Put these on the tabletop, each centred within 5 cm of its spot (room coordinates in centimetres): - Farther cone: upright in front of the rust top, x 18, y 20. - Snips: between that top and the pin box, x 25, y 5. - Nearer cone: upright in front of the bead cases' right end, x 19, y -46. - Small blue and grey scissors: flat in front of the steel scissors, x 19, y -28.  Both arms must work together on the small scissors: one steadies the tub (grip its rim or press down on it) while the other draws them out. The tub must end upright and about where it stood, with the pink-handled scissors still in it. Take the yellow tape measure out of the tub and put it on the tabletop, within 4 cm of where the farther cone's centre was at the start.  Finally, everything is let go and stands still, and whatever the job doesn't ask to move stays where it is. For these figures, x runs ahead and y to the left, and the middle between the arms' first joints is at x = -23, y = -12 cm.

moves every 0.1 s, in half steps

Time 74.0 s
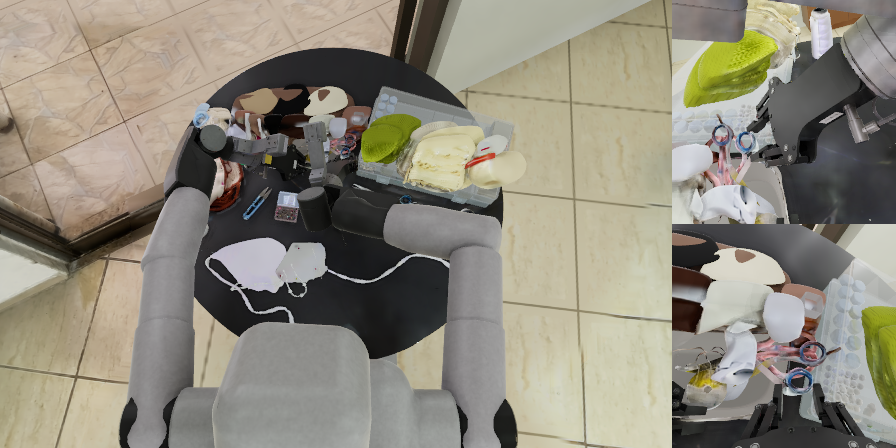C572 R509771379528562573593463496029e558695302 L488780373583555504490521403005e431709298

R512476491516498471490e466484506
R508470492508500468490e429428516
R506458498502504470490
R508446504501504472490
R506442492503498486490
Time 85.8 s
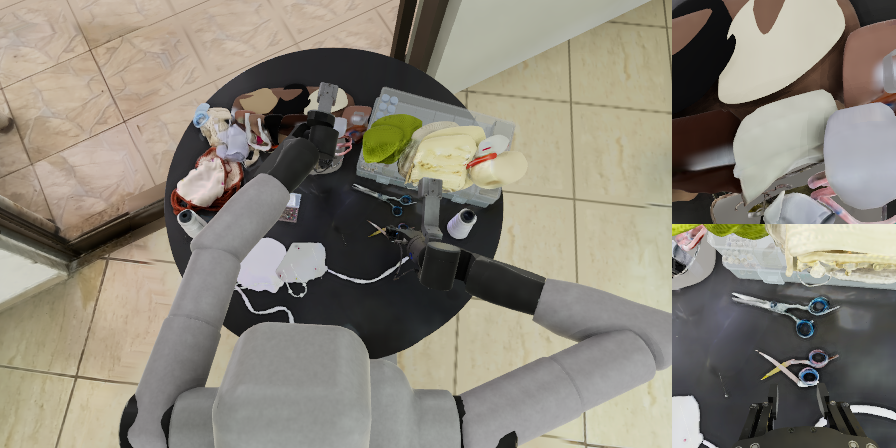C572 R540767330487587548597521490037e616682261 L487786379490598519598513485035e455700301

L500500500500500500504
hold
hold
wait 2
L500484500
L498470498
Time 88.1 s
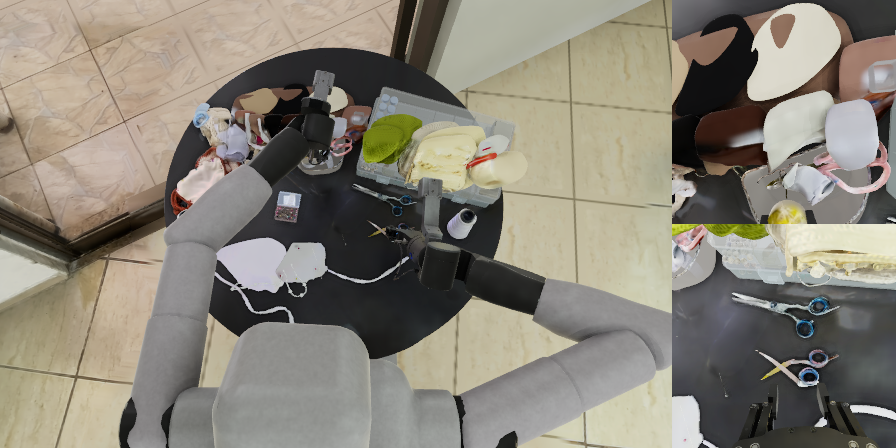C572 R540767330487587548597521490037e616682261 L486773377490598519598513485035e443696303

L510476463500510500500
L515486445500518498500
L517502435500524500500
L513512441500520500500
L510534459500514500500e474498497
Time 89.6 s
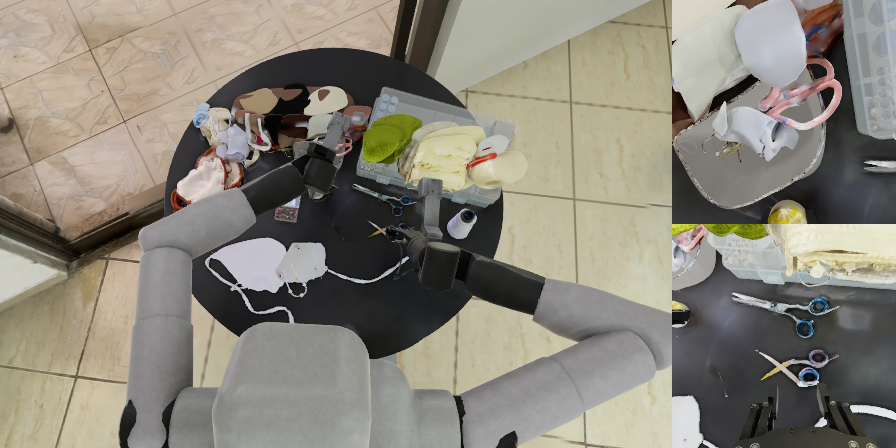C572 R540767330487587548597521490037e616682261 L490785361495597522593513466035e432701301

L500520494
L500518496
L500512496
L500508496
L500506498
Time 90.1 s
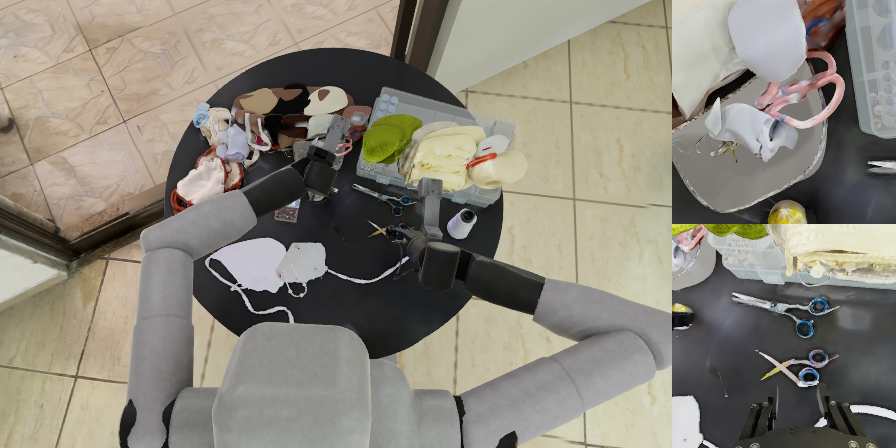C572 R540767330487587548597521490037e616682261 L490787360494598521593513466035e432702301

L500504498
L500504498
L500504498
L500504498
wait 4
L500500500500502500514
L500500500500502500513
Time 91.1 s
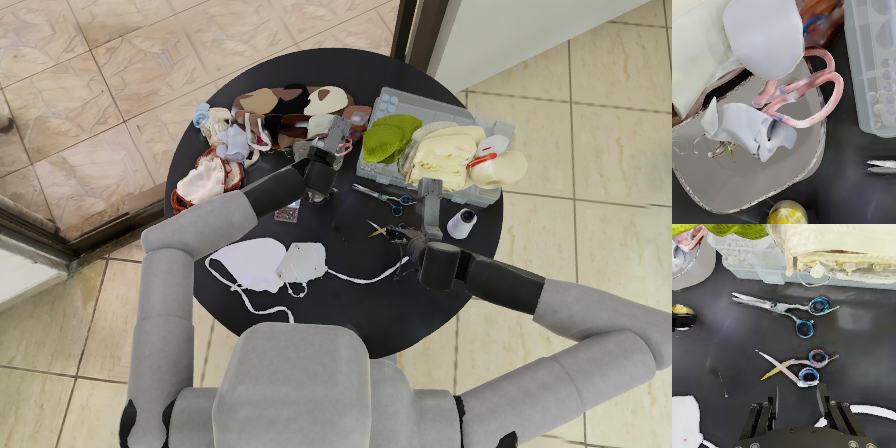C572 R540767330487587548597521490037e616682261 L490787360495598521593513466042e432702301

L498500498500500500509
hold
hold
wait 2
L500470494
L497440488504500500500
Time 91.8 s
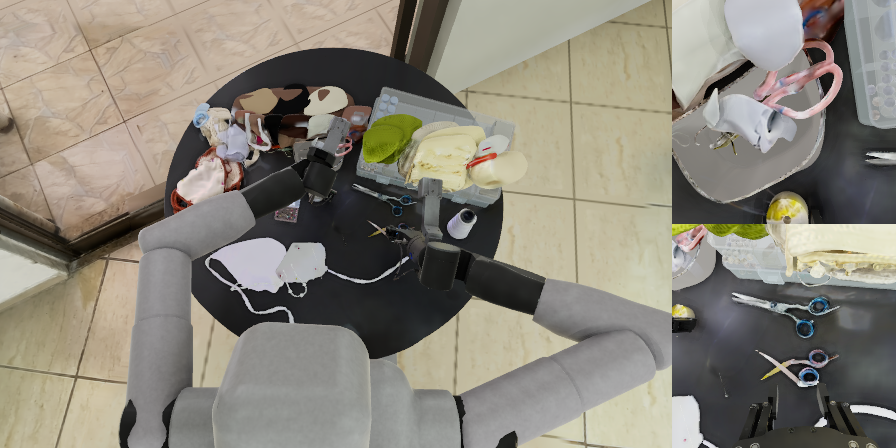C572 R540767330487587548597521490037e616682261 L489784358494598521593513466047e429701300

L485414487520500499500
L469410480532502498500
L471430478528502499500
L479450483520502499500e454464492
L492474492510502499500e480470499
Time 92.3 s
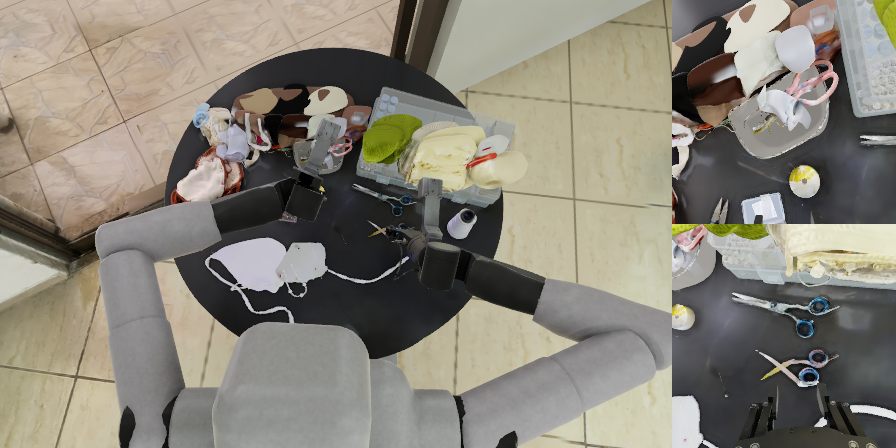C572 R540767330487587548597521490037e616682261 L484768354495592540593519469047e415695298

L494488500
hold
hold
hold
hold
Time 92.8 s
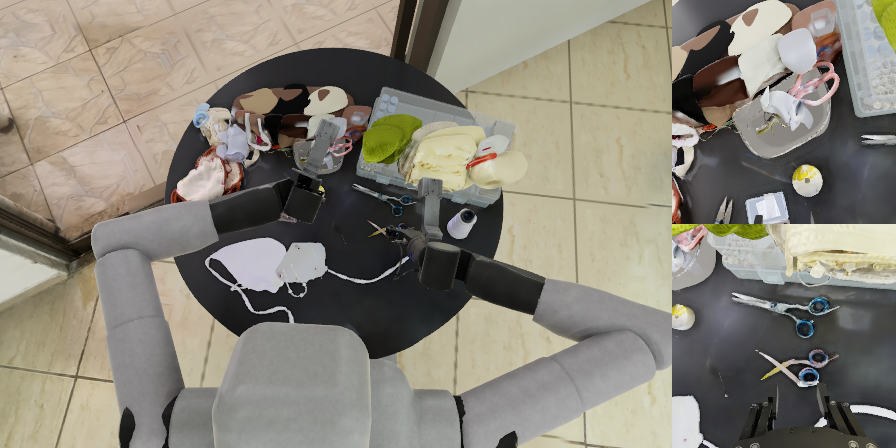C572 R540767330487587548597521490037e616682261 L483767354495591541593519469047e415694298

hold
hold
hold
hold
hold
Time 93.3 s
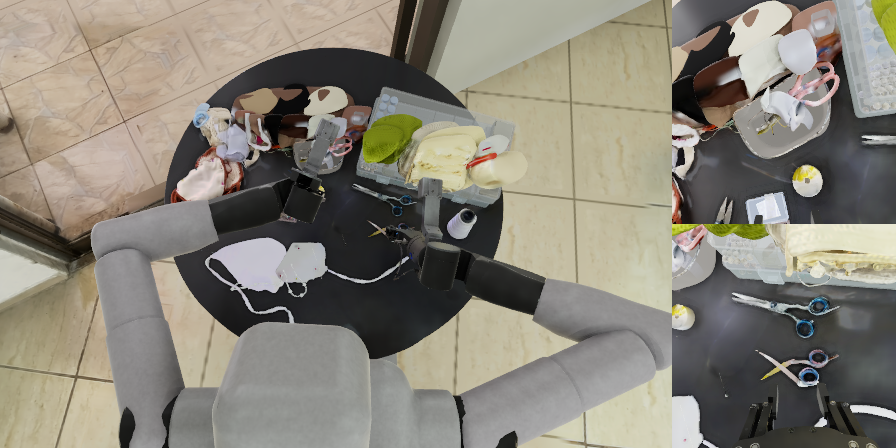C572 R540767330487587548597521490037e616682261 L483767355495591541593519469047e415693298

hold
hold
hold
hold
hold
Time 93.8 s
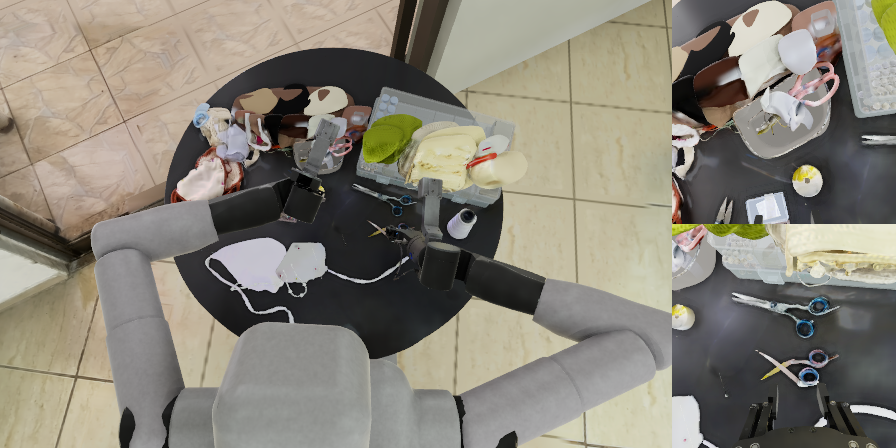C572 R540767330487587548597521490037e616682261 L483767355495591541593519469047e415693298

done
